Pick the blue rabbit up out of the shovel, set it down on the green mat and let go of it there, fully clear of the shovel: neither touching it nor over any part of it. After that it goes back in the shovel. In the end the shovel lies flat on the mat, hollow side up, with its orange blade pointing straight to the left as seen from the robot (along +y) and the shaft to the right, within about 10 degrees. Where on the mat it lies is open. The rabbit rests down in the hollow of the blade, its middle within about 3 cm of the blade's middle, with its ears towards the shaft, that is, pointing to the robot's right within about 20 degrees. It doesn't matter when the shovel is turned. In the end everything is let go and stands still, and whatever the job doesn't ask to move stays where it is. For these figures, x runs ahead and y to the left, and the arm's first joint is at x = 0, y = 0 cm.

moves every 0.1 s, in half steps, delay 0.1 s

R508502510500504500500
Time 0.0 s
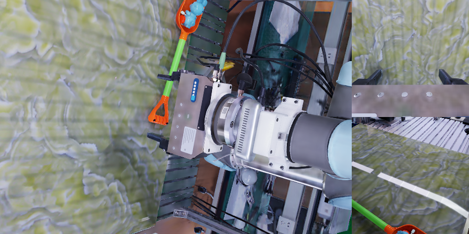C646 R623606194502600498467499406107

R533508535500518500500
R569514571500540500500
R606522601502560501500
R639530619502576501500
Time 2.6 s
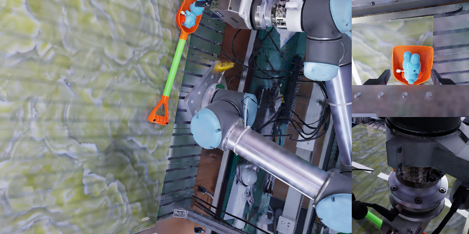C646 R717639231500600500410500544075

R504530502498500499493
R502530501500500500490
R502530501500500500493
R500520500
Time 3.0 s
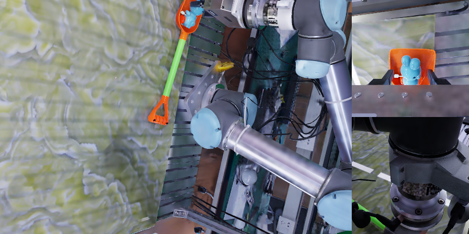C646 R718645231500600500410500544062

R500514500
R500512500
R500508500500500500460
R500502500500500500460
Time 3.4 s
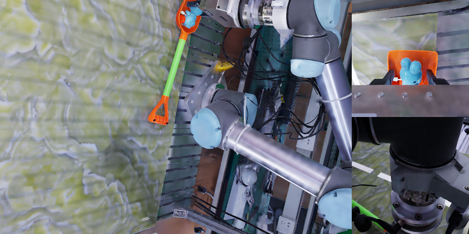C646 R718647231500600500410500544053

R500496500500500500460
R500496500500500500461
R500484500500500500461
R500474500500500500461
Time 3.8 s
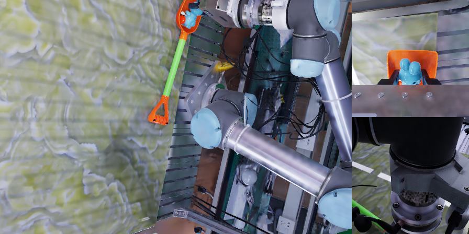C646 R718647231500600500410500544040

R502470501
R500474500
R496474498
R490474498
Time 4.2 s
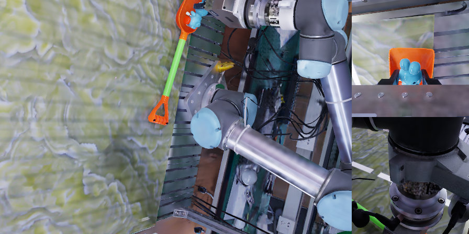C646 R718642231500600500410500544040

R487474494
R491484496
R495492498
hold
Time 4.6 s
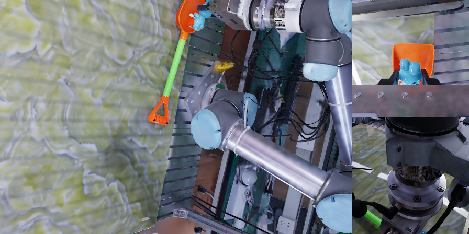C646 R716639230500600500410500544040

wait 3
R486498502
R449500501498498504490
R394502496496496509490
R339506481492494514490
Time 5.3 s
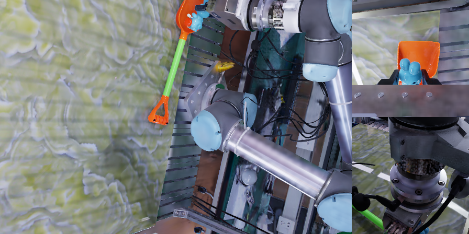C646 R710639230498600499410499543040

R295510459489494515490
R267514427483492514490
R253518391479492512490
R257522358476492509490
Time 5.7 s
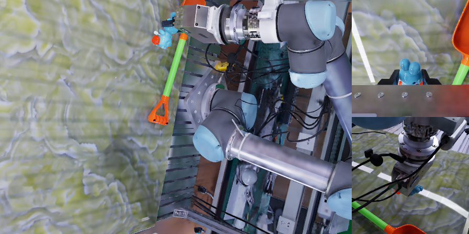C646 R673640221490599490408494540040

R275526329476492504490
R308528318478492501490
R347526325480492500490
R389522353484494497490
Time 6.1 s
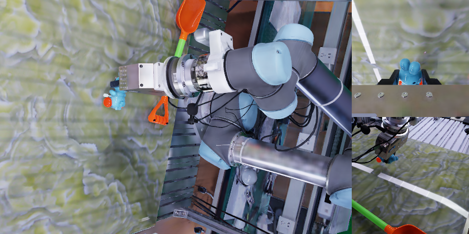C646 R633645190488596475407497535040

R434514404490496498490
R473506457
R495502491
hold
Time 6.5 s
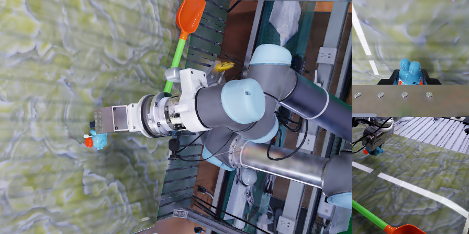C646 R622647174489595469406500533040

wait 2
R493510497
R488518492
R484520491
R493518492
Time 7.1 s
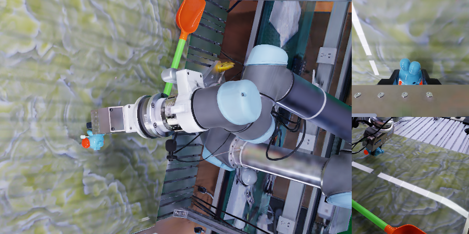C646 R620649173489595470406500533040

R497516497
R501512498
R501508498
R501504498500500500514
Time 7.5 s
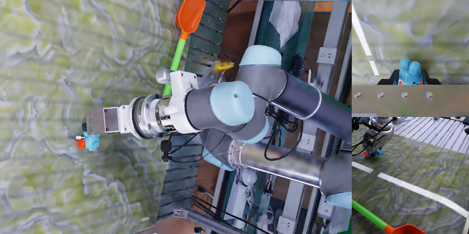C646 R619651173489595470406500533040

R501502498500500500514
R501498498498500499515
R501494498498500499506
R500482500500500500510
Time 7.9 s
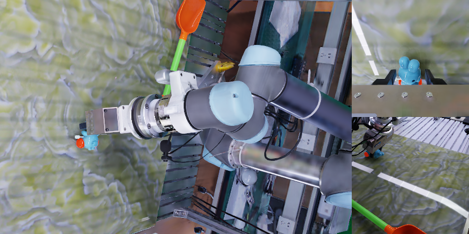C646 R619651172489594469406501533056

R499474502502500501508
R498470504
R501472503
R505472502
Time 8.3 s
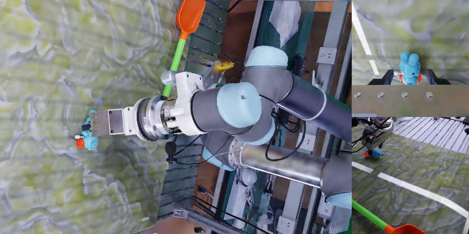C646 R619648173489595469406500533064

R509470504
R515472507
R510482507
R505492504
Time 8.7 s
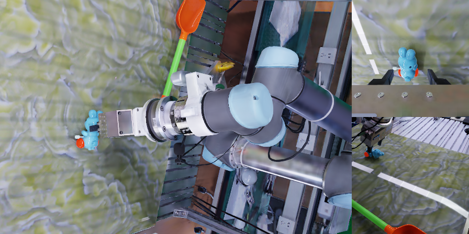C646 R621643173489595469406500533064

hold
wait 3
R516496518
R563490555508504502500
R631484599516508499500
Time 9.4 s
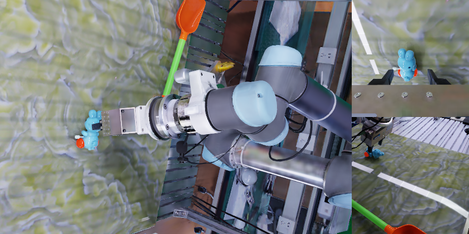C646 R623642175489595470406500534064

R694484624526512496500
R737490622527512493500
R758504598529514489500
R756516566526514486500
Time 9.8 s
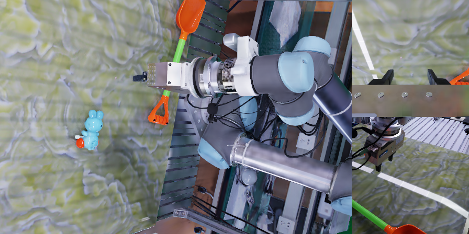C646 R659640196490598486408497540064

R727526533521514483500
R678528511516510485500
R613522499509506491500
R550512496504502495500
